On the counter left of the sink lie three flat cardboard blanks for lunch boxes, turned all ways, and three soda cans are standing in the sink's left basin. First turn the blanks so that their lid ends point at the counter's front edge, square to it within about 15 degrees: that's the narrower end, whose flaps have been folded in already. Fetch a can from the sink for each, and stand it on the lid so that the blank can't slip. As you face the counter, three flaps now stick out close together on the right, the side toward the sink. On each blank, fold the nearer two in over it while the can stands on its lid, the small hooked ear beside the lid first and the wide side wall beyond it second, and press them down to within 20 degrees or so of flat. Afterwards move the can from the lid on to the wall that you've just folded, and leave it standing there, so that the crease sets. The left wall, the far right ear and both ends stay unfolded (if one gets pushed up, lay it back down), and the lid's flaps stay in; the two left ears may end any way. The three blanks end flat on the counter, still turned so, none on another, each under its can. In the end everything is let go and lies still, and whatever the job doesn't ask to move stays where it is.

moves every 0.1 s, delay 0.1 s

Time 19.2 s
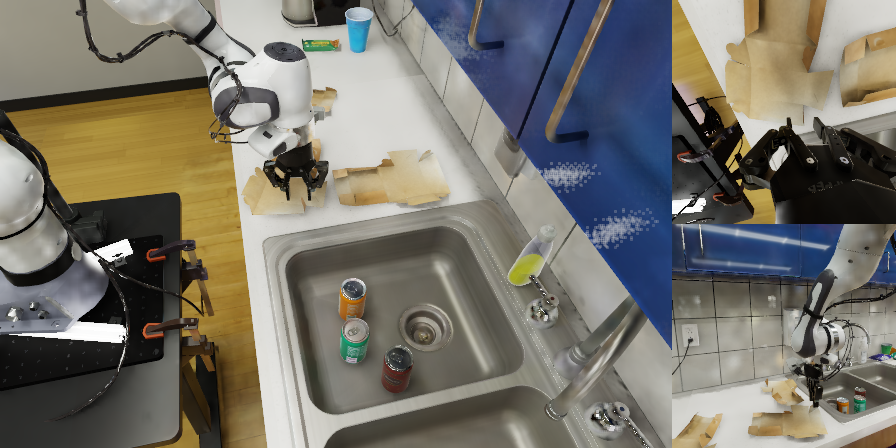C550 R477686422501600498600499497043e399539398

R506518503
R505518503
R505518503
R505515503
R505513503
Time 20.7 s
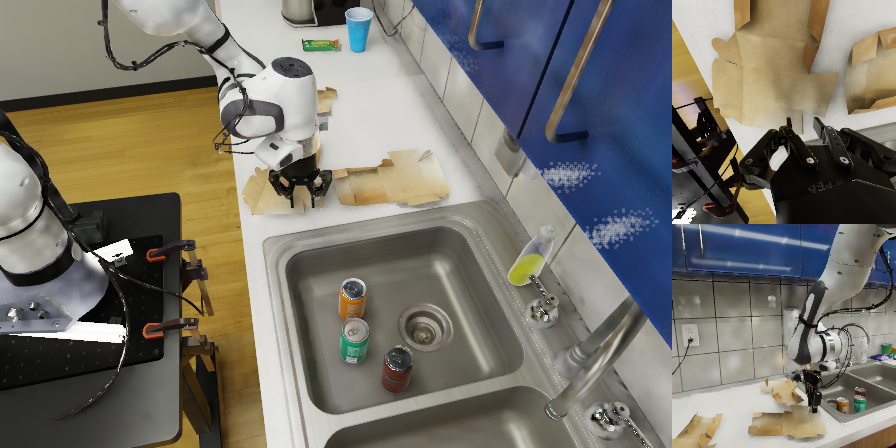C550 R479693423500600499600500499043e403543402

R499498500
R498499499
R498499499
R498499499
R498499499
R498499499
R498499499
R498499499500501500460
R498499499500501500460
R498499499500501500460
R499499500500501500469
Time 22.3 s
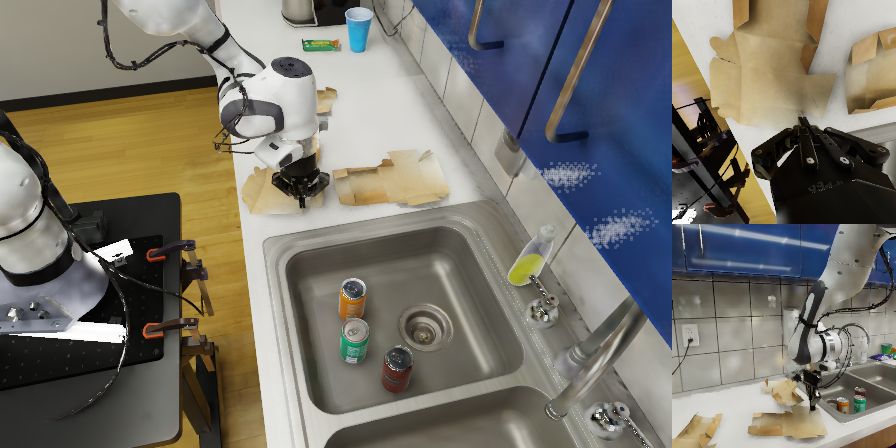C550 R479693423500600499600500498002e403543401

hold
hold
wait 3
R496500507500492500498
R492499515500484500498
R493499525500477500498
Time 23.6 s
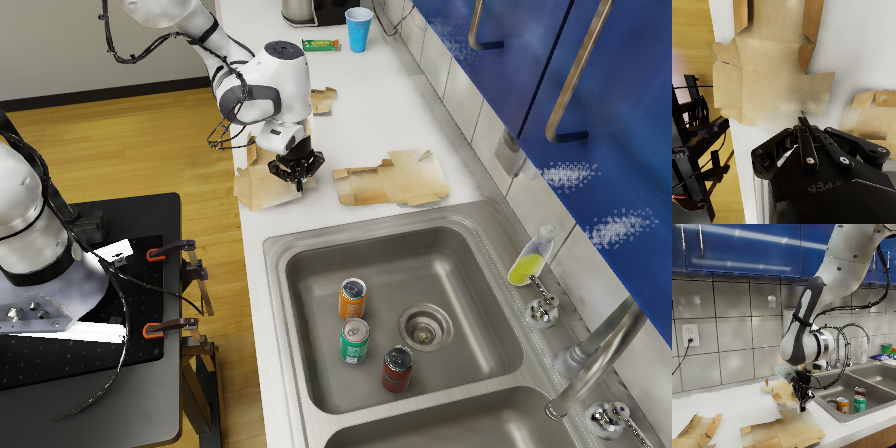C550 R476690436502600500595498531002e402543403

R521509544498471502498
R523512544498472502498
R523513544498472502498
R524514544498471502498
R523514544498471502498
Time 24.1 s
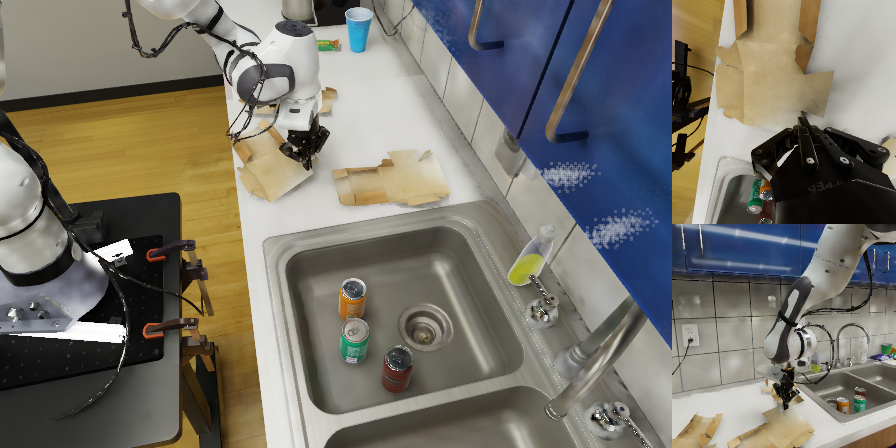C550 R481689452503600501579497561002e404547407

R523514544498471502498
R521514544498471502498
R520514543498471502498
R518514543498471503498
R517514542498471503498
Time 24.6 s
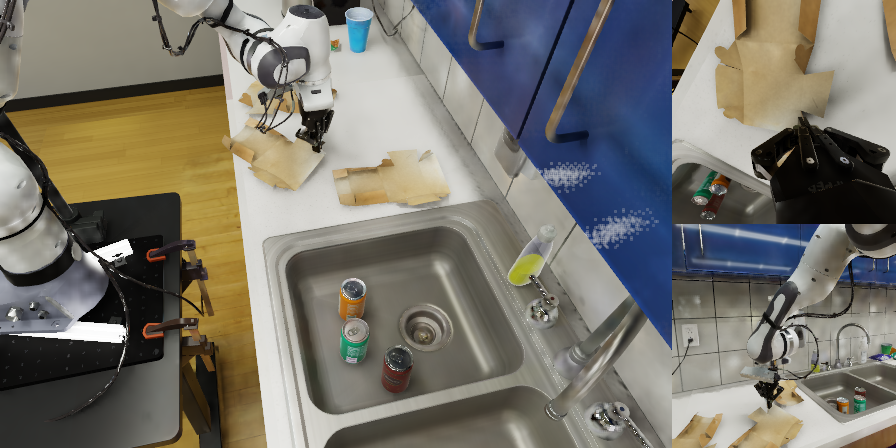C550 R487689467503600501556497583002e408553411

R516515540498471503498
R515515539498471502498
R513516537498471502498
R511515536499471502498
R508515534499471503498
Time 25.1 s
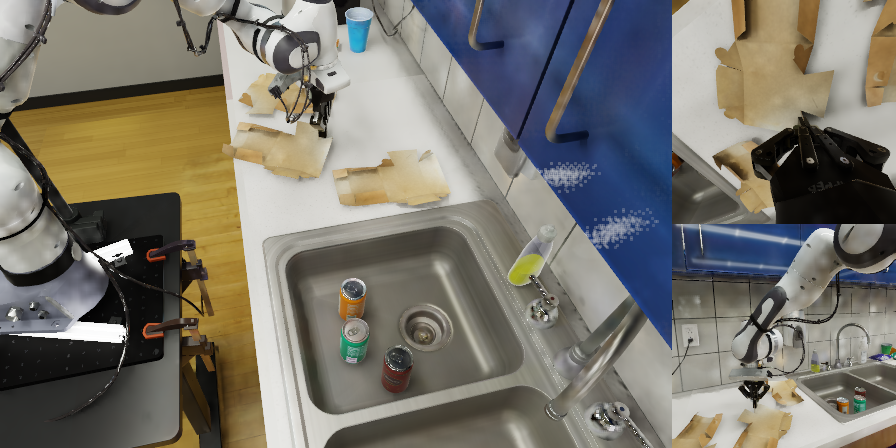C550 R490689482503600501521499598002e412561416

R507515530499473503498
R506515522499480503498
R505515518499481502498
R504514516499482502498
R502514515498482502498
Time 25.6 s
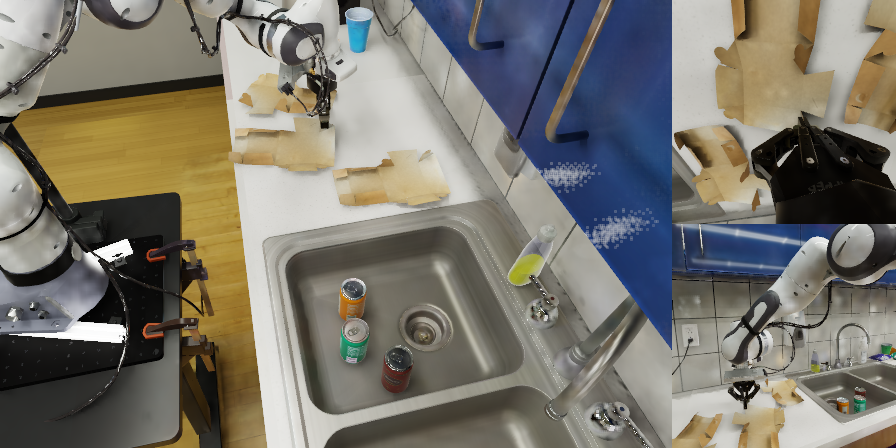C550 R491689492503600501494499600002e415566418

R502513512498486503498
R501513511499487503498
R501513510499486503498
R500513509499485503498
R500513510499485502498
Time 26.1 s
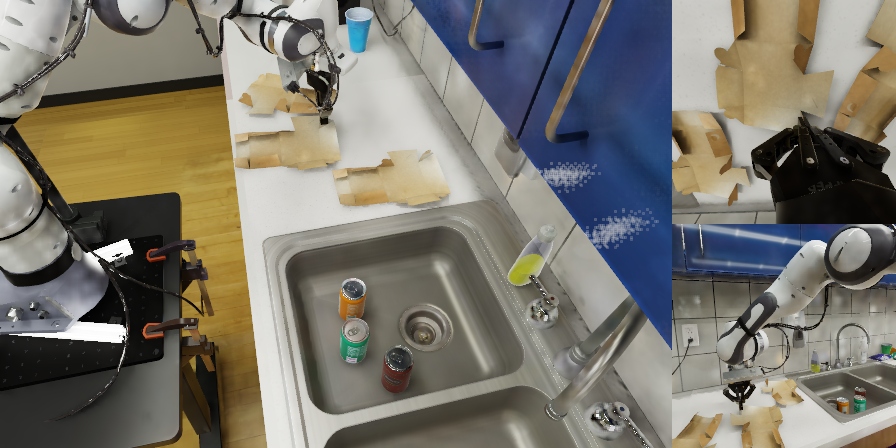C550 R491689496503600501477500597002e415569419

R501513507499489502498
R501514505499492502498
R502514502499495503498
R502513501499497503498
R502513501499497503498
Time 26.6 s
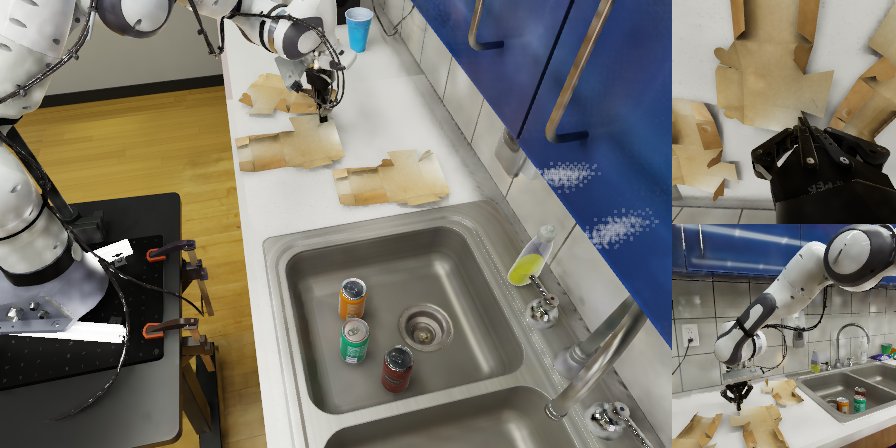C550 R490689498503600501468500595002e416570420

R502513501499497503498
R502511501
R502508501500499501515
R502504502500500500515
R500500502500500500514
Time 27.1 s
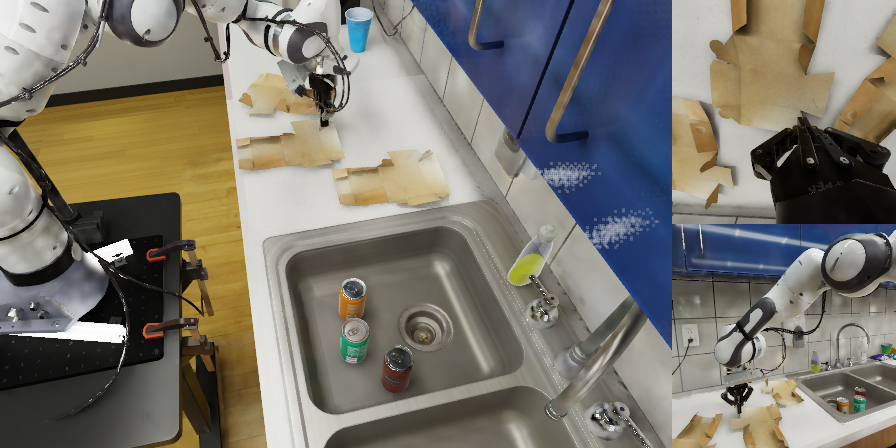C550 R491693498500600500466500594008e418573420

R499498501500500500505
R499498500
R499498499
R499499498
R499499498
R499499498
R499499498
R499499498
R499499498
R499499498
R499499498
R499499498
R499499498
R499499498
R499499498
R499499498
R499499499
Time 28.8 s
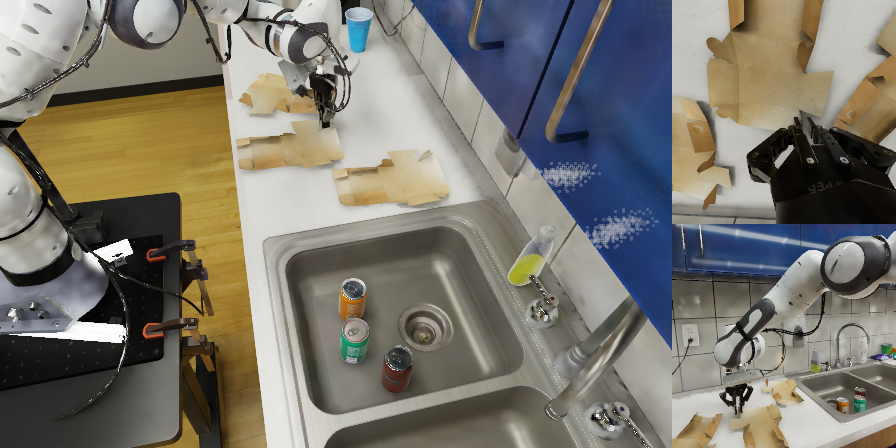C550 R491693498500600500466500594017e418574420

hold
hold
hold
hold
hold
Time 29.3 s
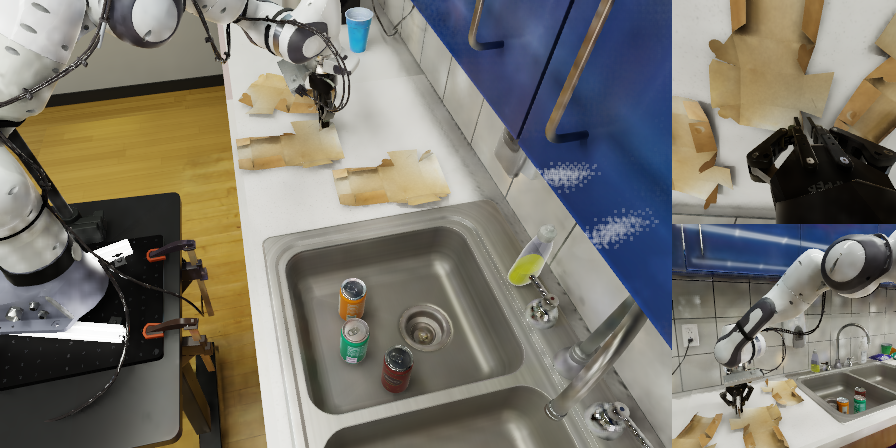C550 R491692498500600500466500594017e418572420

hold
R500479501
R500457501
R496451503500496500500
R492452505499492501500
R489468505499484502500
R488483506499477503500
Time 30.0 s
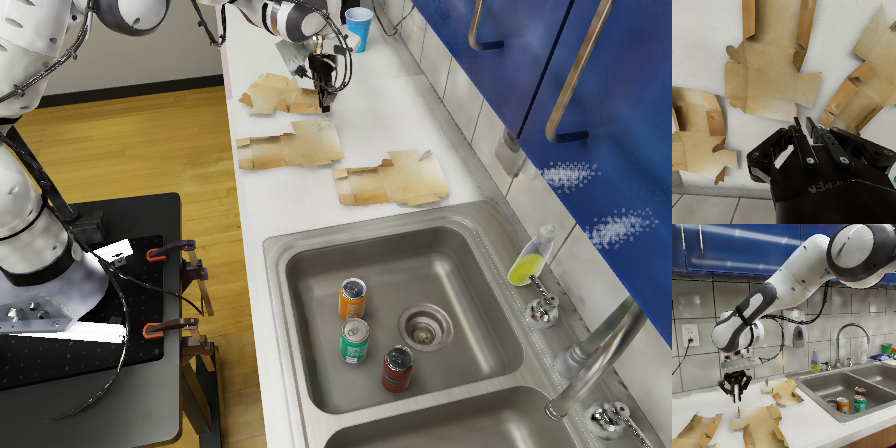C550 R491679500501600501463500593017e416567418

R488494507499473503500
R490499508499472504500
R491498510500471504500
R493497512500471504500
R494496514501471504500
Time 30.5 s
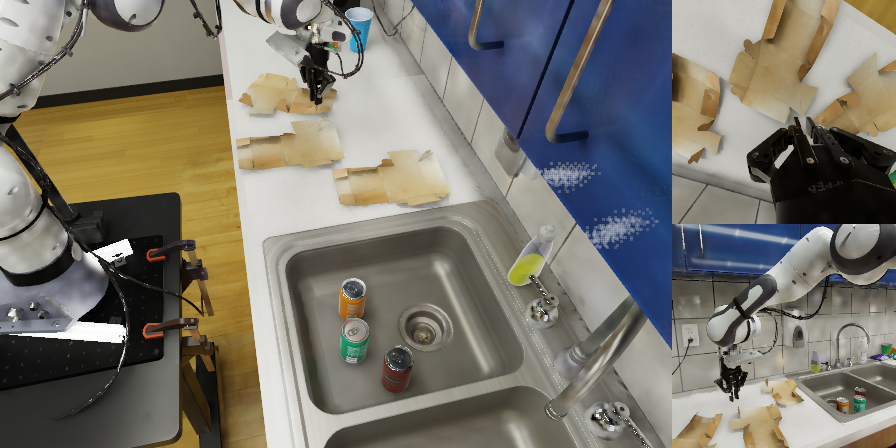C550 R485675501498600498435500576017e415565417

R495497516501471505500
R495498517502471505500
R496500518502471505500
R497503518503471505500
R497504518503472505500
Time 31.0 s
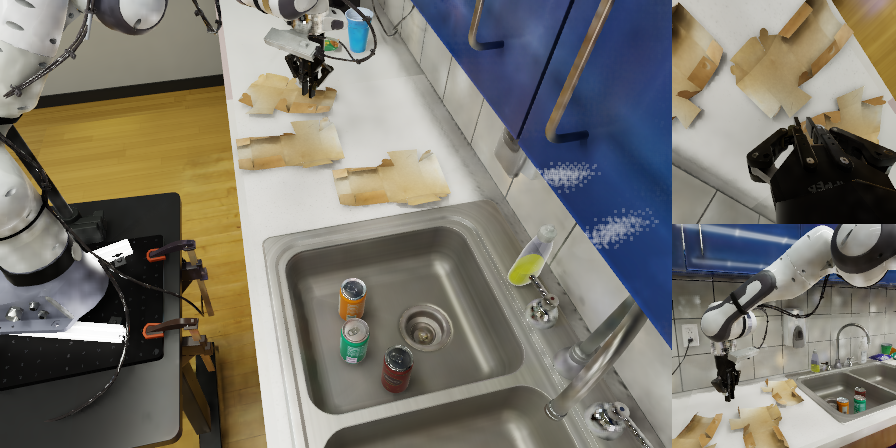C550 R480673505494600497413496549017e415566417

R498505518503472505500
R498505518503472505500
R498505518503471505526
R498505519504471505526
R498505519504472505523
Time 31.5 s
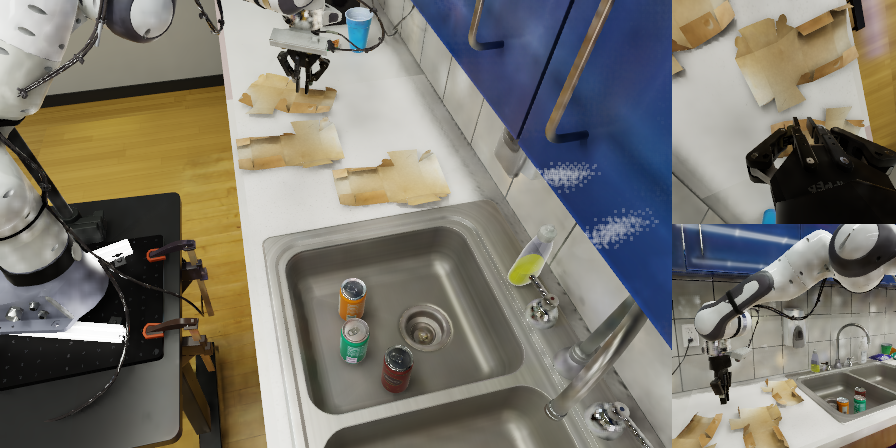C550 R476673509490599495402491515024e416569418

R498505519504472505515
R499506518504472506506
R499507518505472506500
R499508518505472506500
R499508518505473506500
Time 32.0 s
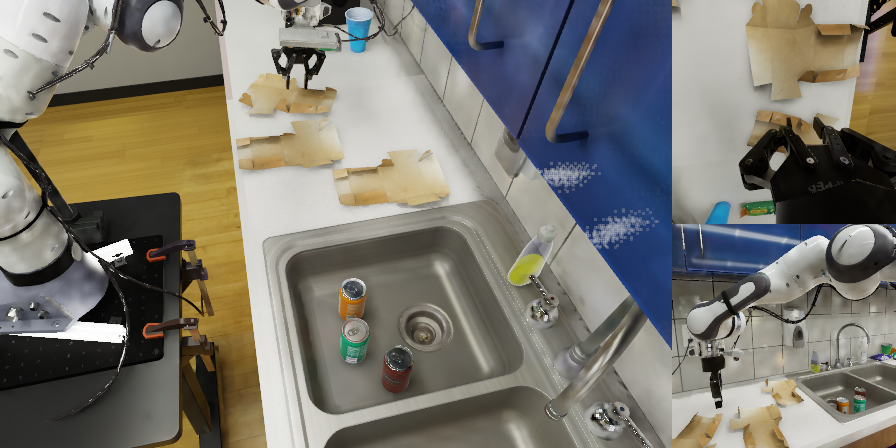C550 R472673513487599493403486479044e417572420

R498508518505473506500
R498509519506473506500
R499509519506472507500
R499510518506472507500
R499510518506473507500
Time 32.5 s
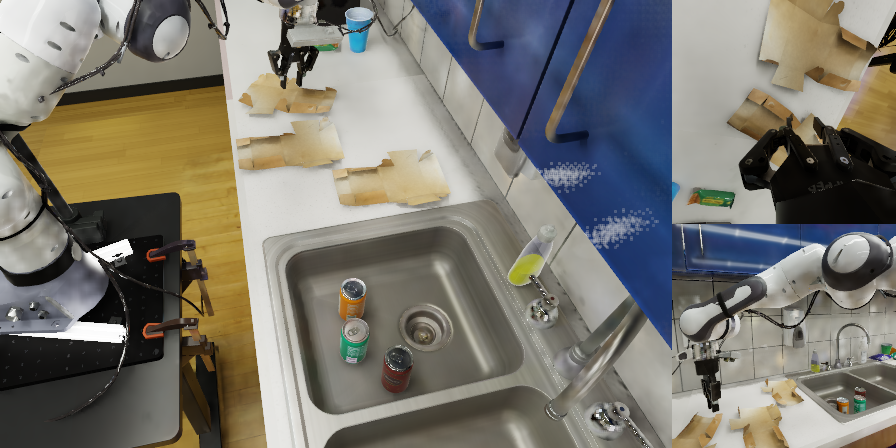C550 R467674517483598491418481447043e418577422

R499510518507473506500
R502509515506481505500
R502508515506483505500
R502507514505484505500
R502507514505483504500
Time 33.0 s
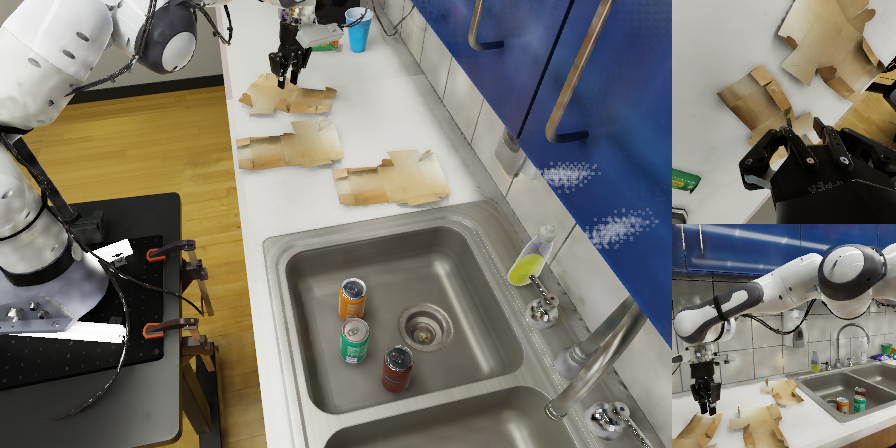C550 R464675520480598490437480425043e419583424

R501508514505483504500
R500509514505483504500
R500509514506483505500
R503508512505488504500
R506507509504493503500
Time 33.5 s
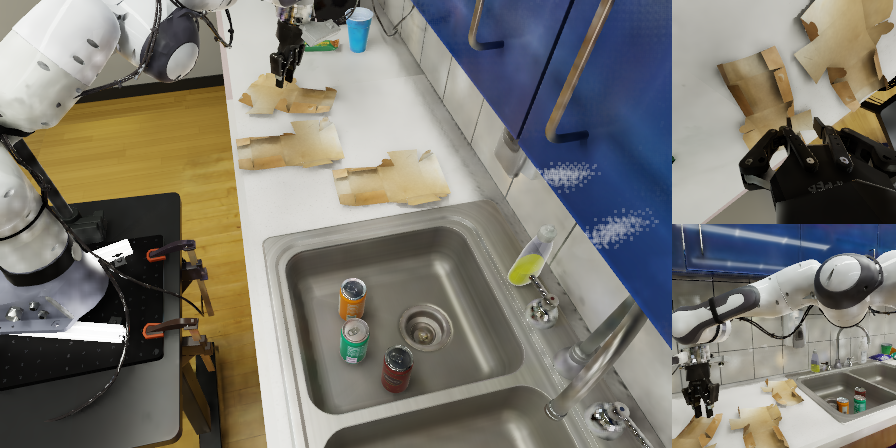C550 R461676523478597489456480412043e418587427

R507506507503497502500
R507506506503498502500
R507505506503499502500
R506505505
R507504505
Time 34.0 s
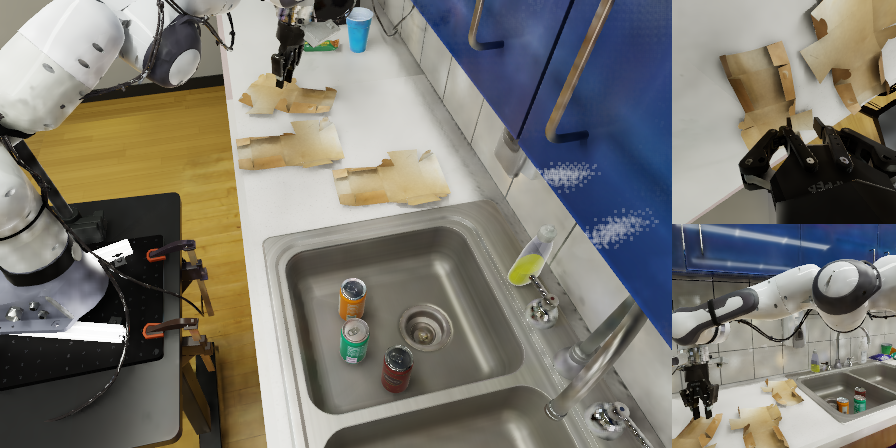C550 R461677523477597489461480410043e418590428

R508501505
R507496504
R505494503
R503494502
R501496500
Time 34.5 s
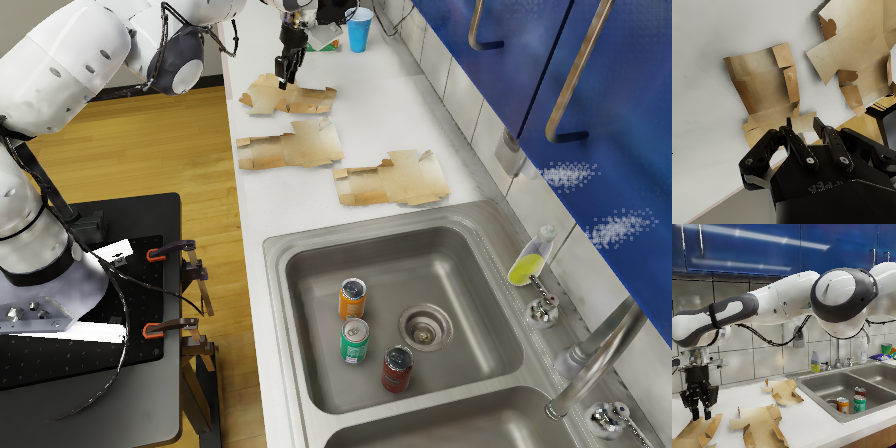C550 R463678525476597491461482410043e418594428

hold
R499501499
R498502499
R499501499
R499501499
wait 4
R499511498503500498500
R499512497504500497500
R499520495507501496500
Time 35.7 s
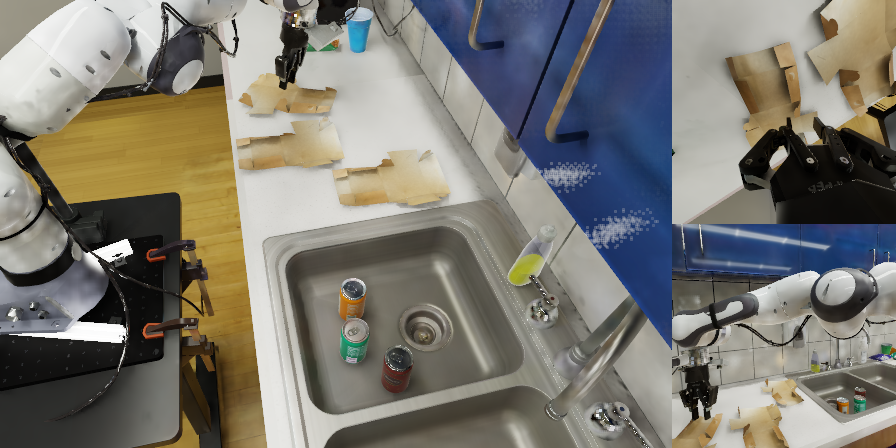C550 R463680525476597493460484410043e419593428

R499514492506501496500
R497514490504501497500
R495512490
R495511493
R496509496
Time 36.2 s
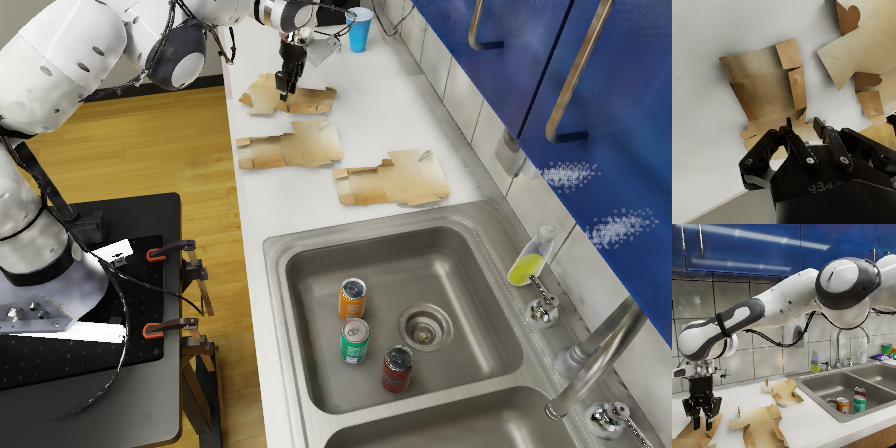C550 R463688524479598498460490409043e421588424

R498507498
R500506498
R501506499
R502506499501502498500
R503507499501503498500
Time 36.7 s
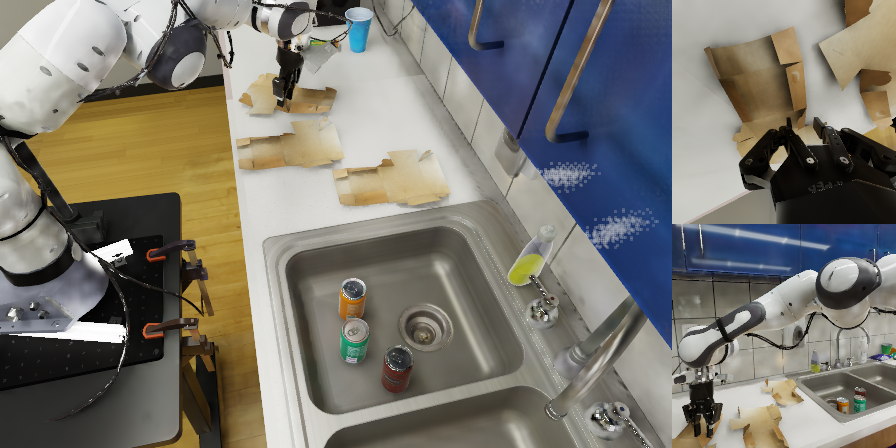C550 R460692524478598498461489408043e422588424

R503508499501503498500
R504506500501503498500
R504504500501503498500
R505502501501503498500
R505501501501503498500
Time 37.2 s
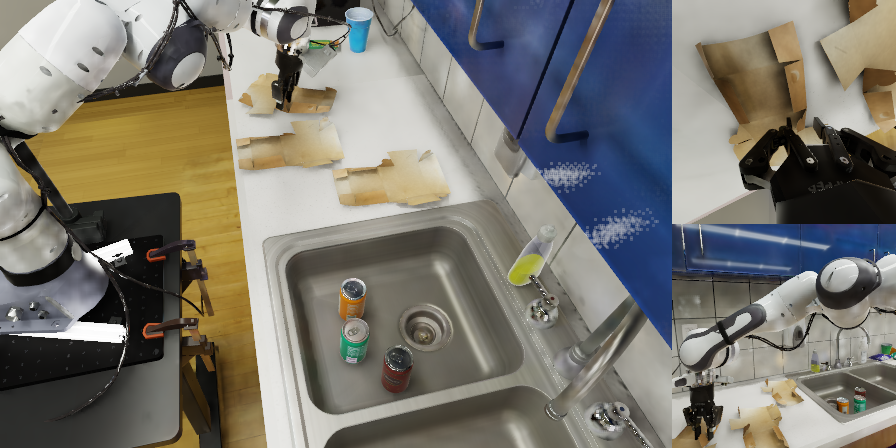C550 R460694523478598498461490408043e422588423

R506501501501503498500
R506501501501503498500
R505501500
R503500499
hold
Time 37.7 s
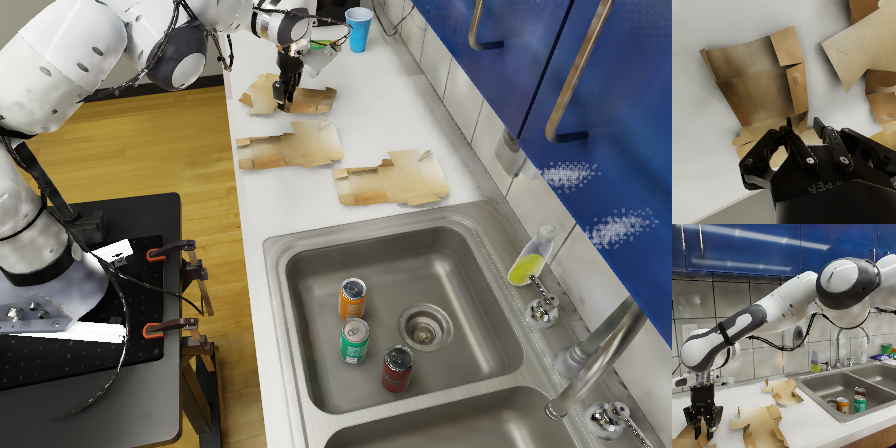C550 R461694524479598500460491409043e422588423

hold
R500498499
R500498499
R500498499
R500498499
hold
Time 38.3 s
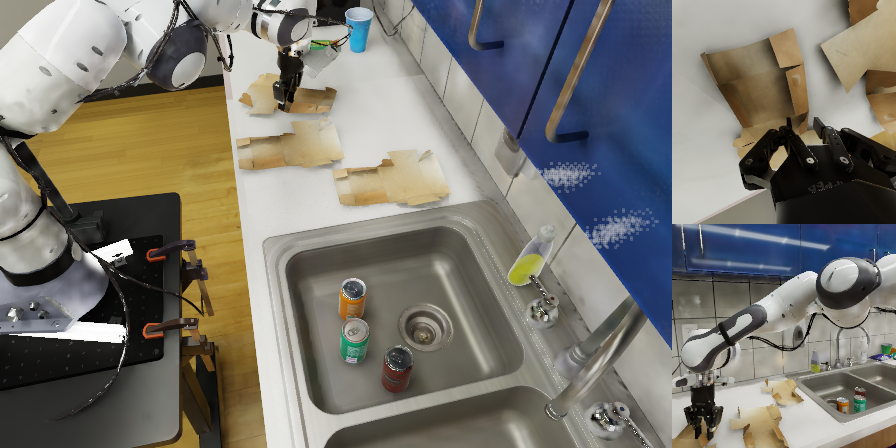C550 R461694524480598500459491409043e422588423

hold
hold
hold
hold
R499499500499500500460
R499497500499500500460
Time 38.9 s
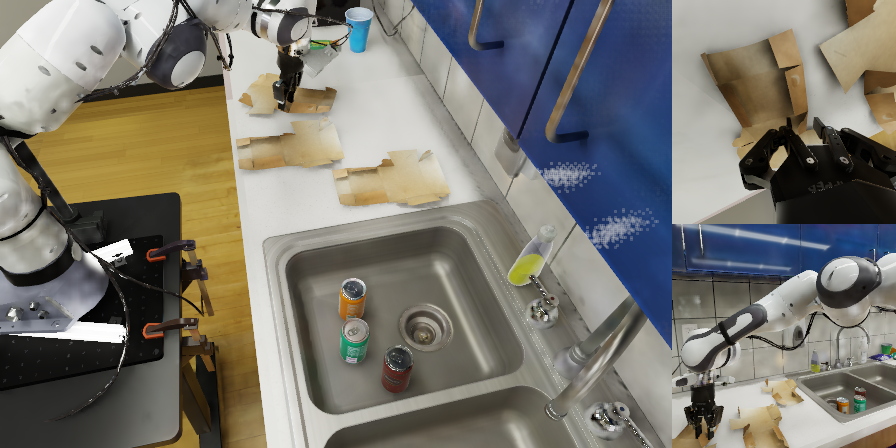C550 R461694524480598500459491409042e422587423

R499495500499500500460
R499494500499500500469
R500495499499500500478
R499497499499500501486
R493498501499508501495
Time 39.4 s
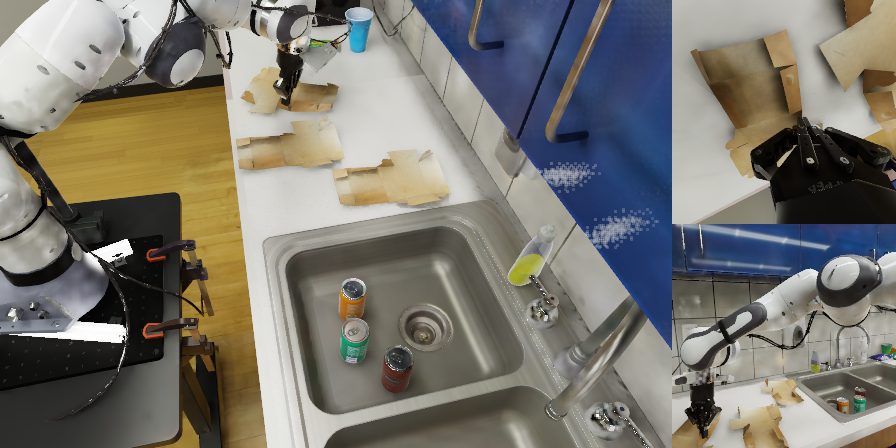C550 R461693524481598500459492409003e422586423

R487499503499516501500
R484499510499522501500
R483499516500525502500
R484498520500527502498
R486499522500528502498
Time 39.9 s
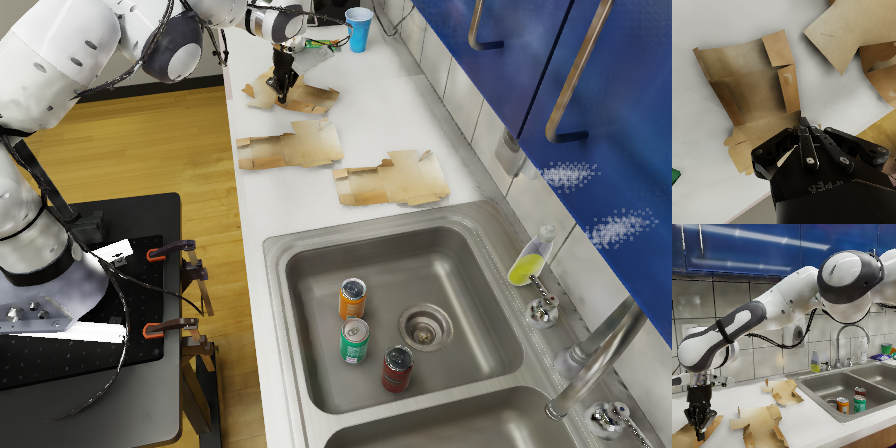C550 R458692527481598502440490420002e420585424

R487499522500528501498
R487500522501528501498
R487500521501528502498
R487500520501528502498
R488499518500528502498
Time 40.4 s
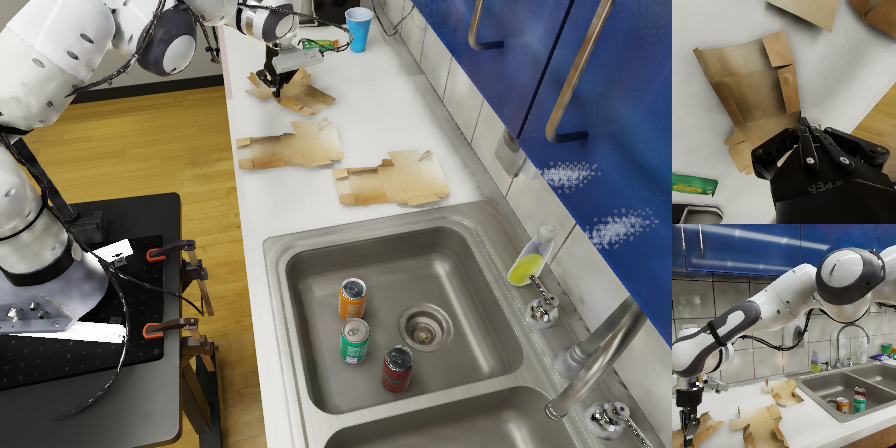C550 R454692534482598509416490446002e417585426

R488499517500528502498
R488499517500528502498
R488499516501528502498
R489500515501528502498
R489500514501528502498
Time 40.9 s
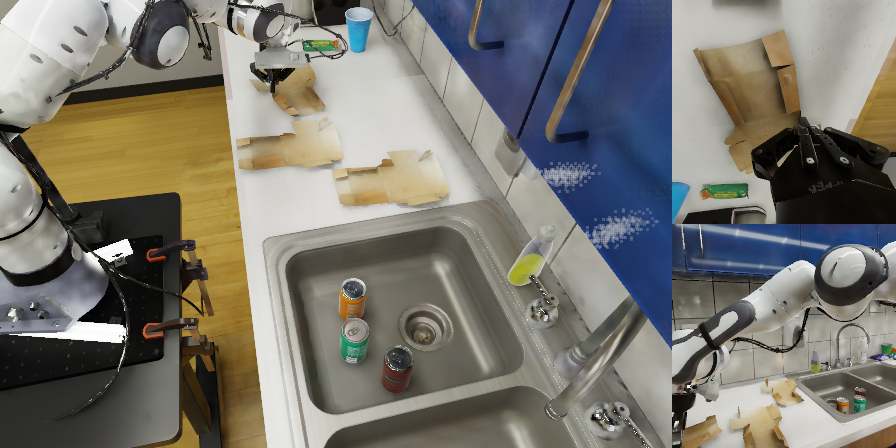C550 R450692540486598515403489479002e414584429

R489500513500528502498
R489500512500528502498
R490500512500528502498
R490500511501528502498
R491500510501528502498
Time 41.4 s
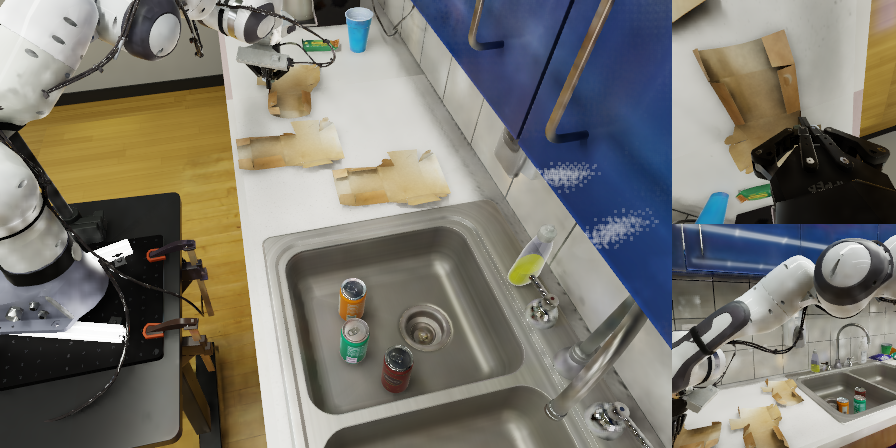C550 R448692545491598519402489514002e409583431

R491500509501528502498
R492500508501528502498
R492500507501527503498
R492501507501527503498
R493501506501527503498
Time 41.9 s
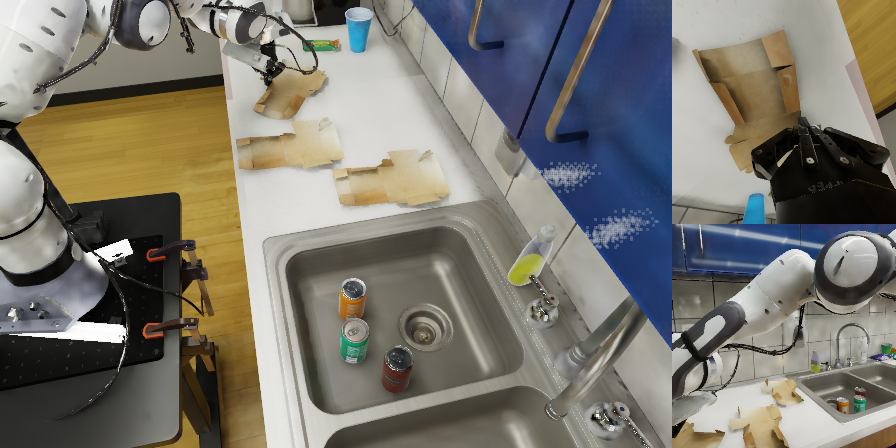C550 R448692548498597522413487548002e405581433

R493502506500528502498
R493502506500528502498
R493502506501527502498
R494503506501527502498
R495503505501527502498
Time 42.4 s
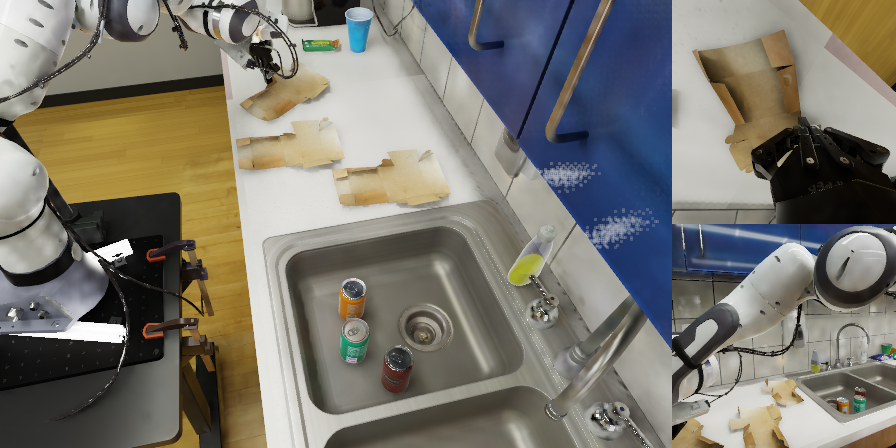C550 R448691549506597523436486575002e400581436

R496504505501527502498
R496504506501527502498
R496505507502527503498
R497505509502527502498
R498506510502526502498
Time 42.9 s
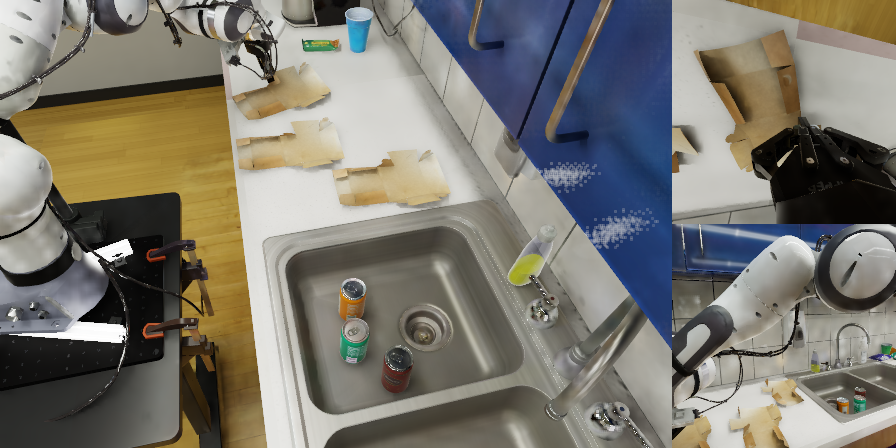C550 R450690549513597521466485593002e395581438

R499508512501526502498
R499510514501525502498
R497512513500518502498
R494513512500510502498
R491514510499504503498
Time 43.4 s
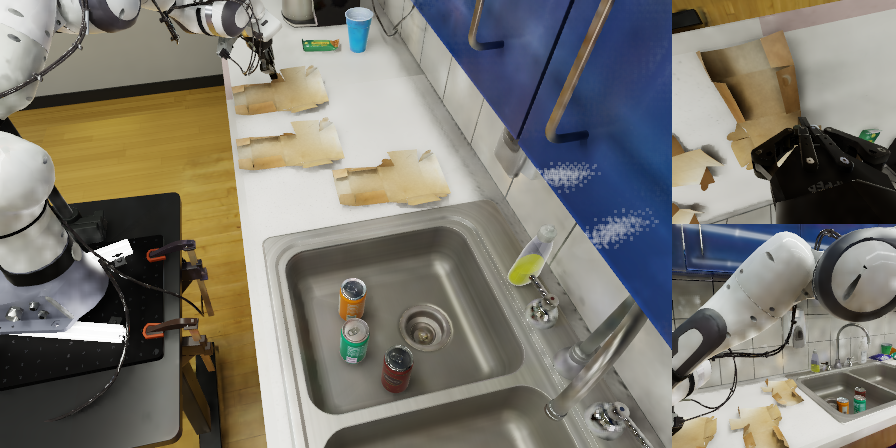C550 R452689550520596519496482598002e392583440

R491514508499501503498
R491513508498500503498
R490512507498500503498
R492510509
R495504510501499501516
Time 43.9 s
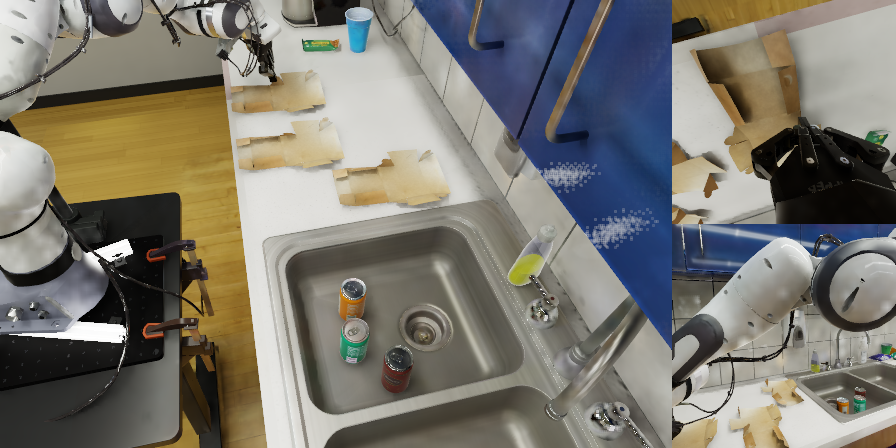C550 R451692550518597516500484599002e391585440

R497498509501499500516
R498498506501499500514
R499497503501499500505
R500496501
R500497499
